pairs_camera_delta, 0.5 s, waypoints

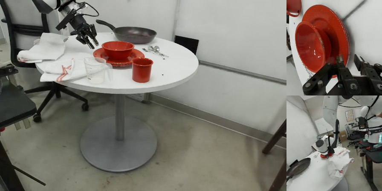R -260 -267 983, 55 80 24, -77 37 51, 32. Camera 357, 7 -85 -52

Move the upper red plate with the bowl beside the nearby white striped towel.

position x=+13 y=+19 z=+6 rotation rx=+0.0 ry=+0.0 rz=+0.1 grip=+1
